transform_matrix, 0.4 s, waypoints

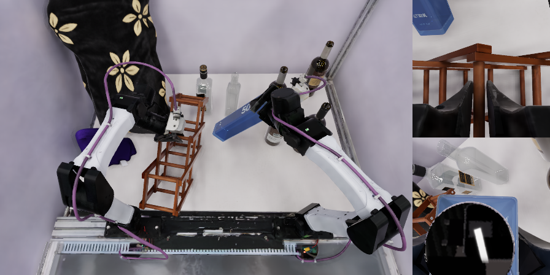R 340 -145 291, 87 10 -48, -24 -76 -60, 60. L 261 123 224, -7 -81 -59, -97 20 -16, 12. Camera -160 12 968, 49 3 -87, 1 -100 -3
right matrix: 0.423 -0.245 0.872 0.340 -0.639 -0.763 0.096 -0.145 0.642 -0.598 -0.479 0.291; gripper: 0.060
left matrix: -0.250 -0.966 -0.067 0.261 -0.557 0.200 -0.806 0.123 0.792 -0.164 -0.588 0.224; gripper: 0.012

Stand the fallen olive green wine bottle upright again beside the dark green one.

right matrix: 0.318 -0.398 0.861 0.292 -0.941 -0.240 0.237 -0.171 0.112 -0.886 -0.451 0.223; gripper: 0.018
left gripper: 0.000
